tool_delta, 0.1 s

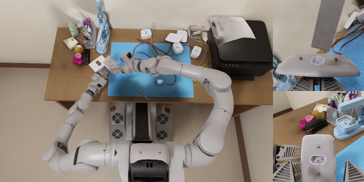R -113 1106 580, -65 66 37, 56 10 82, 99. L -162 1167 605, 45 16 88, 68 57 -45, 12. Camera 1252, 2 94 34, 100 -2 0

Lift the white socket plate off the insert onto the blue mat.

R501500501500500500501 L500500500500500500488
